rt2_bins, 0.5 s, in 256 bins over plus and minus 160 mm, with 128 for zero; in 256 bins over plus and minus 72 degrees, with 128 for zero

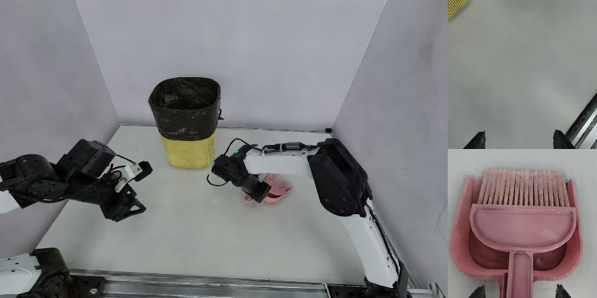R 328 -132 59, 41 -42 -81, -70 -71 1, 55. L 176 228 183, 37 -43 -83, -76 -65 0, 60. Camera -161 -12 682, 75 1 -66, 3 -100 2

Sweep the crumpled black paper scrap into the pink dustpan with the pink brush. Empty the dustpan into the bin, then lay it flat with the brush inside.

0 116 140 169 128 128 128 105 128 128 128 128 128 128 95
